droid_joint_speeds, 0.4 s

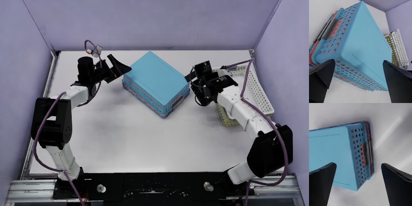R joints 21 88 74 -42 18 75, 373 -178 183, 63 -9 -77, -68 -54 -49, 82. L joints -6 109 66 24 35 -43, 490 135 163, 72 -65 -26, -24 -58 78, 84. Camera -156 8 963, 51 -1 -86, -2 -100 1

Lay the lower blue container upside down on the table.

[0.03, 0.06, 0.00, 0.14, -0.10, -0.01, 0.02, 0.05, 0.10, 0.15, -0.05, 0.16, 0.12, 0.00]
